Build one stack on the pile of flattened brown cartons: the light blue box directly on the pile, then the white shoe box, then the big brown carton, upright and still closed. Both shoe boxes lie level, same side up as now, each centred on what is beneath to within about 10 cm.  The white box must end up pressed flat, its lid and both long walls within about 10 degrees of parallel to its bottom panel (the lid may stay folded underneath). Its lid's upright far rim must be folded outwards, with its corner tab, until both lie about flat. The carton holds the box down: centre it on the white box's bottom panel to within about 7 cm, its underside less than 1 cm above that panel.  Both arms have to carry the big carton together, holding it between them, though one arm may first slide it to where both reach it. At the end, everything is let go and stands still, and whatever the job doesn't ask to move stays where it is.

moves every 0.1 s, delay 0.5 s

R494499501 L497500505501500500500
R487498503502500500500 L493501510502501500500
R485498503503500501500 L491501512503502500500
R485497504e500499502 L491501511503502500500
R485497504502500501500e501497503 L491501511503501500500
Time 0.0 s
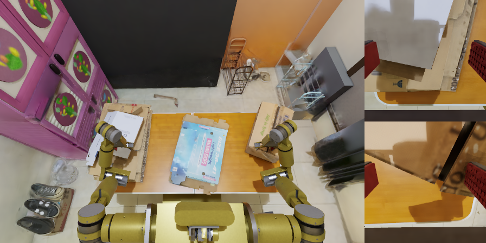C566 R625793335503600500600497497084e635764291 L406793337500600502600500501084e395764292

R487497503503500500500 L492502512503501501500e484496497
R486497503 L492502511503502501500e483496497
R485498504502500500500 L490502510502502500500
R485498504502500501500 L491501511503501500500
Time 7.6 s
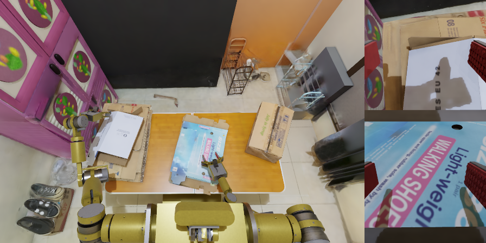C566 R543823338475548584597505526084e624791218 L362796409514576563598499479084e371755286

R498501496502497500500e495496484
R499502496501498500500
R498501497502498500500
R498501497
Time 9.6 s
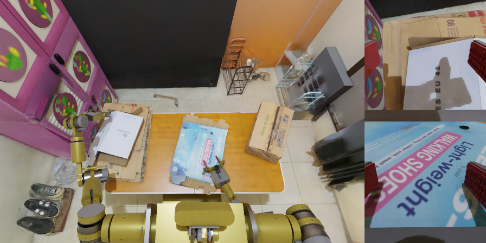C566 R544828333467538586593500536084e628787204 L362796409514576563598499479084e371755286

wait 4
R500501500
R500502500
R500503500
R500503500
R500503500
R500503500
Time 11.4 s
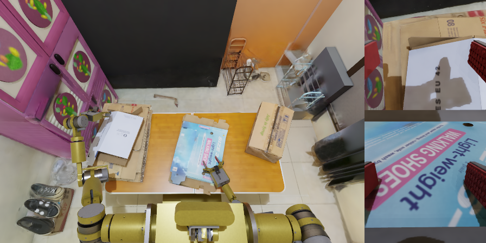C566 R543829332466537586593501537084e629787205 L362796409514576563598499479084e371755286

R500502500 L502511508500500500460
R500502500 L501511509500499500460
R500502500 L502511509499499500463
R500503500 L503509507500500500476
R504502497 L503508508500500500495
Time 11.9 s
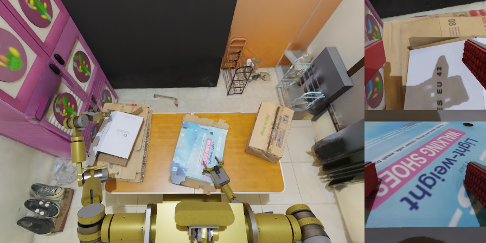C566 R543829332466537586593501537084e629787205 L362797410514576563598499479066e371755286

R507501494 L502509510
R508502492 L503509511
R508502492 L502509511
R506502495 L502506507
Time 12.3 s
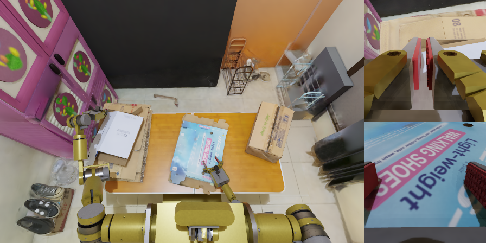C566 R543829333466536586593501537084e629787205 L362801414513576563598499480003e372754289

R507502494 L502505507
R509501492 L502509509
R510501492 L502510510
R508502493 L502508508
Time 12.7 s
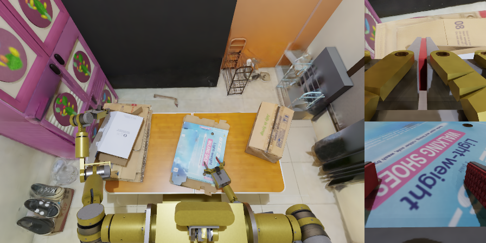C566 R545829330465536587593501537084e632786204 L363806418513577563598499480000e374752292

R508502492 L502509507
R509501492 L502511508
R510501491 L502512508
R509502492e514496500 L502510507
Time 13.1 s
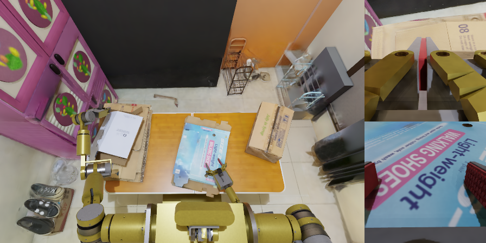C566 R548829328465536587593501537084e635784202 L363809422513576563598500481000e376750295

R509502492e515495501 L501511506
R510501491 L501513505
R511502489 L501513504
R507502493 L501508502
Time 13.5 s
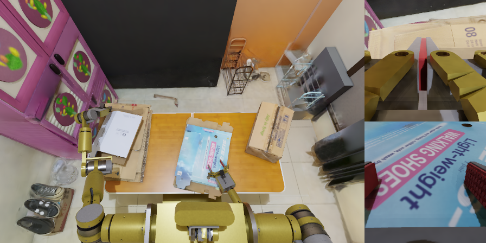C566 R552829325465536587593501537084e639782200 L363812426512576564598500481000e377746298

R503502497 L501504501
L501503501
R500490492 L500480498500500500540
R500479485 L499458495500500500540
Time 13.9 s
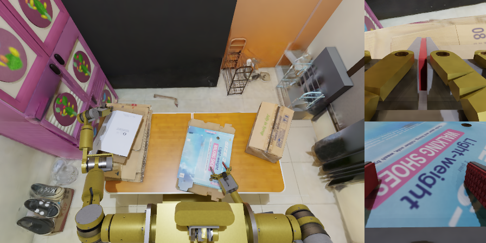C566 R555829322466536587593501537084e644780200 L364817428512576564598500481000e379743301

R500474482 L497451495501500500535
R500474481e508490487 L497450495501500500515
R500486488e507494495 L498471497
R499497496 L499492500
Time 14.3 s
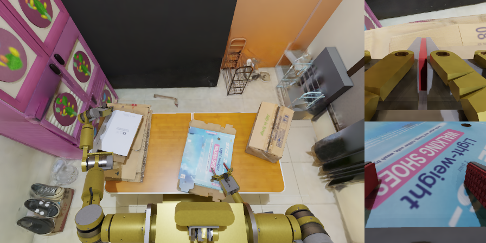C566 R557828320466537587593499537084e646778197 L366815428514576563598499480006e379742301

hold
hold
R501499496499501503460 L500499494500499497500
R501500491498501506460 L500497488501498495500
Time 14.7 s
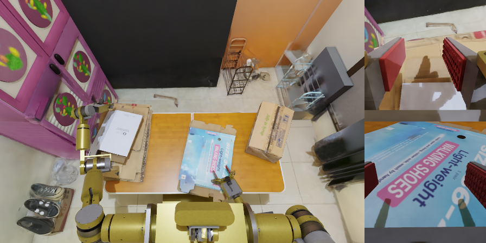C566 R557819313466537586593500537084e647775192 L366797427514576564598499479040e376744299

R501500489498500506466 L499497486502498494500
R502500490498500506485 L500498486502498494500
R502500490497500506500 L500497486502498493500
R502500492498500504505 L500498489501499495500
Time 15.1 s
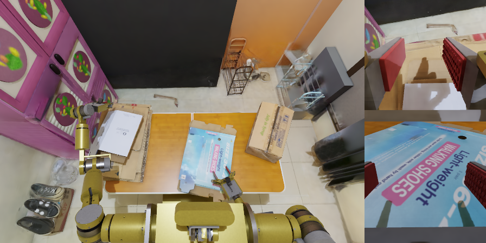C566 R557819313466537586593501536080e648775192 L366797426514576564598499479040e376744298

R501500492498501505500 L499498489501498495500
R501500490498501506500 L500497488502498494500
R502501489498500506500 L499497486502498494500
R502501490498500506500 L500497486502498494500
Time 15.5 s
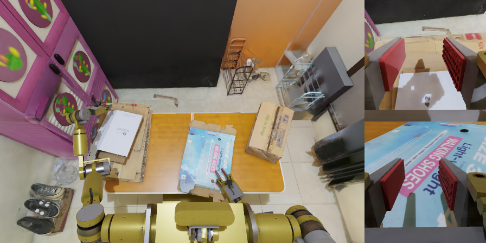C566 R558819308463537585593511535038e652772191 L366796421519573566598491482040e374750293

R502500490498500506500 L500497486502498494500
R501500492498500504500 L500498489501499495500
R501500491498500504500 L500498489501499495500
R501500490498501506500 L500497488502498494500
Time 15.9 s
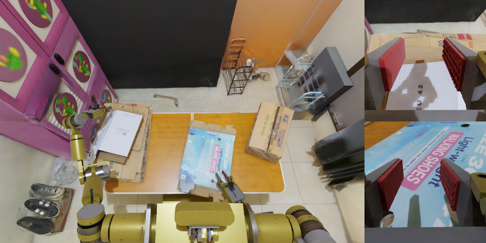C566 R558819304460536584591522534039e657770192 L366794415524569569597482484040e373755288

R501501489498501506500 L500497486502498493500
R501500489497500506500 L500497486502498493500
R502500490497500506500 L500497487502498494500
R502500492498500504500 L500498489501498495500
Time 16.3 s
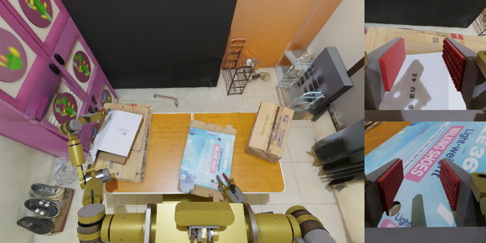C566 R559819301458535584590529533039e661768193 L366793411527566570596475486040e373759283

R501500492499500504500 L500498489501498495500
R501500490498501506500 L500497488502498494500
R501501489498500506500 L500497486502498494500
R501500490498500506500 L500497486502498494500
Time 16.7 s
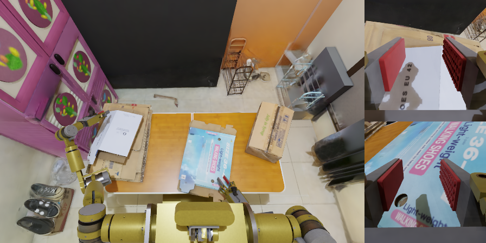C566 R560819297456534583587538530039e664766194 L365791405531561573594467488040e373763278

R501500490498500506500 L500497486502498493500
R501500492498500505500 L500498489501498495500
R501500491498500504500 L500498489501498495500
R502500490498501505500 L500497488502498494500
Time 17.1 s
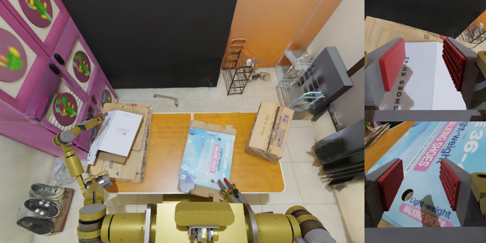C566 R560819293454533583584546528039e668764196 L364790400533556576591460490040e373767274

R502500490498501506500 L500498486502498494500
R501500490497500506500 L500497486502498494500
R501500490497500506500e503495498 L500498486501498494500
R501500491498501505500e501496495 L500498489501499495500
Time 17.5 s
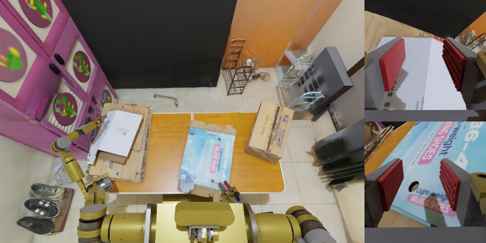C566 R561819289452531582580554527039e671762198 L365788395536551578588453491040e375770269

R502501492499501505500 L501498488501499495500
R501500491498500506500 L500498487501498494500
R501500490498500505500 L500500486500498494500
R501500491498500505500e502497497 L501499486500498494500
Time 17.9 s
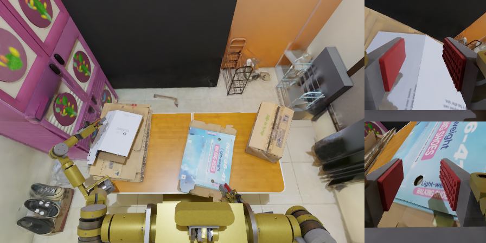C566 R561818285450530581575562524039e673761200 L365787389538546580583445492040e377774265

R501501491498500505500 L501499486501498494500
R502501491498501505500 L500499486501498494500
R501500494499500503500 L500500491500499496500
R501500494499500503500 L500500491500499496500
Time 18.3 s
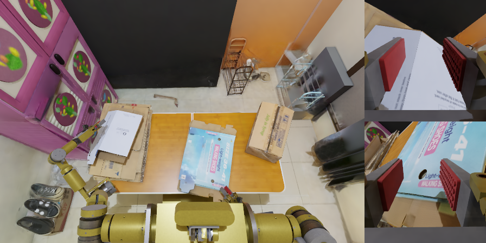C566 R562818281448528581570568521039e674760200 L365786384540542582579439493040e379776262

R501500492498501505500 L501500488500499495500
R501500491498501506500 L501500486500499495500
R501500492498500505500 L500500486500498495500
R501500491498500505500e501496495 L500500486500498494500
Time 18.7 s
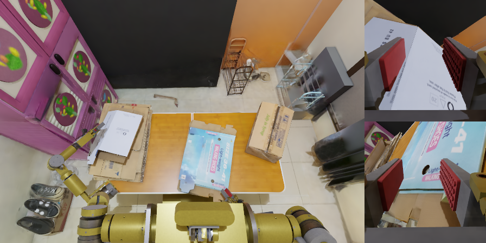C566 R563818278447526581565574519039e675759200 L365785378541538583573432494040e382779258

R501500491498500505500e499496493 L501501486500499494500
R501501493498500504500 L501501489500499496500
R501500494498501504500 L501501489500498496500
R501500493498501504500 L501500487499498495500
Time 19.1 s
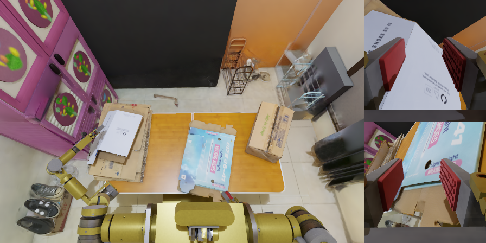C566 R563818275446524580559579516039e676759200 L366785373543535584569427495040e383780255

R501501492499500505500 L501501485499499494500
R501501492499500505500 L501501486500499495500
R501501493498500505500 L500502486500498495500
R501500492498501505500 L500501486499499495500
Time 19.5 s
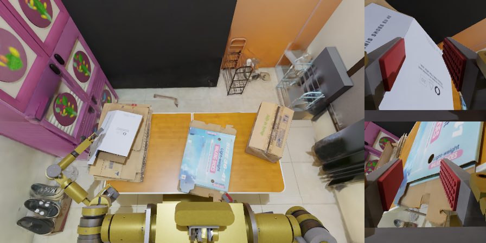C566 R564818272444522580553584513039e676758199 L366785367543531585562422497040e386782252

R501500492498501504500e498498494 L501501486499499495500
R501503493498500505500e498499495 L501501486499498495500
R501504494498500505500 L501501486499498494500
R500504495498501504500 L501501486500499494500
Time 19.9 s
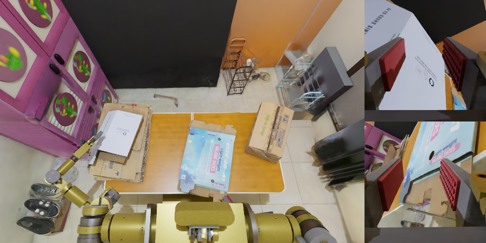C566 R564819268443520580547587511039e676758200 L366786362544529585557418498040e388783249

R500504495498501505500 L500501486500499495500
R501504495498501505500 L500502486499499495500
R501504494498500504500 L501502486499499495500
R500503494498500505500 L501501486499498495500
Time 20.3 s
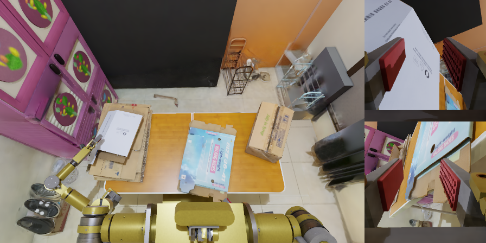C566 R564819264442519579540591508039e675758199 L367786355545526586549413501040e391785245

R500505496498501505500 L501501486500498495500
R500507497498501504500 L501502486500499494500
R499507496498501505500 L500502486499499494500
R499507496498500505500 L500501486499498495500
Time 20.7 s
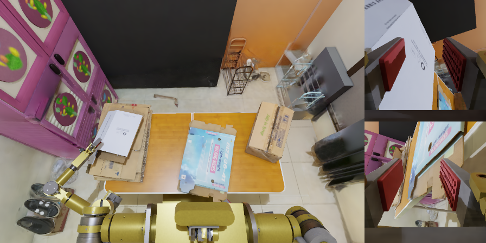C566 R565821262442517580534594505039e674759199 L367786349545523586542409502040e393786242

R500507497498500504500 L501501486499498495500
R500507497498501504500 L501501485499499495500
R500507496498501505500 L501501486500499495500
R500507496498501505500 L501503487500498495492
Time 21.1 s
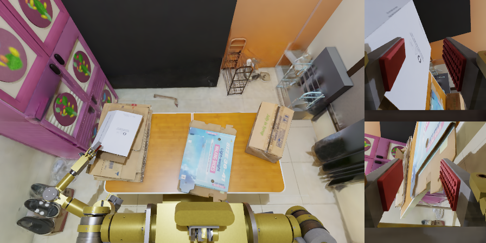C566 R565823261442515580528596502039e673761199 L368787344545520587536407503040e395786239

R499508497497501505500 L501504487499498494492
R499509497497501506500 L501505486498498494493
R500509496497501506500 L501505486499498494500
R500509496498500505500 L501504487499498495500
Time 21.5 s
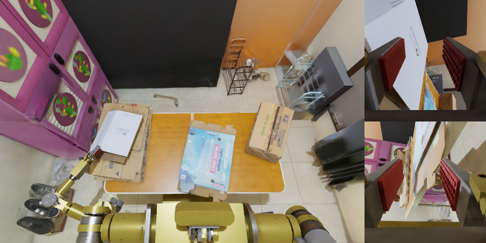C566 R565826259442513580520598498039e670764199 L368787338545517588528404505040e397787236

R499508497498500505500 L500504488499499495500
R499505498499500503500 L500503493499499497500
L500506498
L501508500499499498500
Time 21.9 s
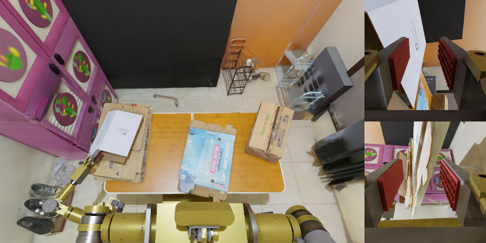C566 R565830258442512580512599494039e668766199 L368789333544515589520402507031e400788233

L501509500499499498500
L500508500499499499500
L500507500499499499500
L501506500499499499500
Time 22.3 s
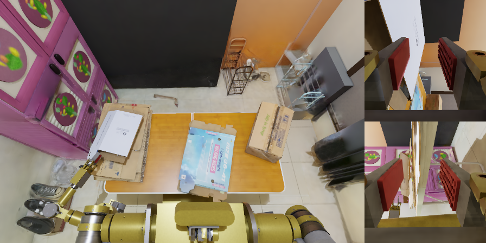C566 R565832256441510580507599492039e666768200 L369790329543514589514401508031e402788231

L501506500499499499500
L500506499499499499500
L500505499
L500504500499499499500
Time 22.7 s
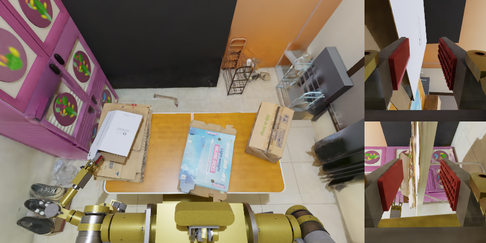C566 R565832256441510580507599492039e666768200 L369793329543514589511401510031e403788231

L500504500
L500504500
L500503500
L500503500499499499500
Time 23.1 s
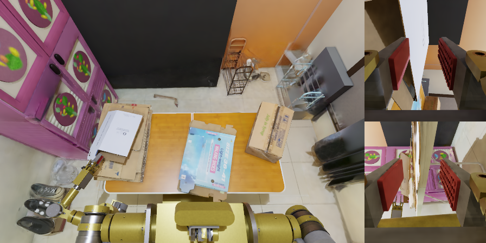C566 R565832256441510580507599492039e666768200 L369795329542514590510401511031e405788230

L501503500
L501502500
L500502500
L500503500
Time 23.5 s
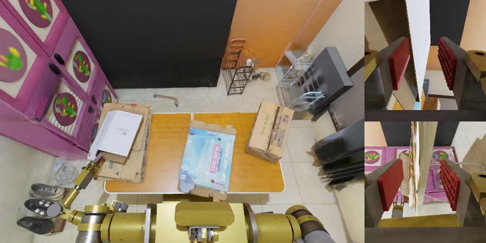C566 R565832256441510580507599492039e666768200 L369797329541515590509401512031e405788230

L500503500500500499500
L500502500
L500502500499499500500
L500502500
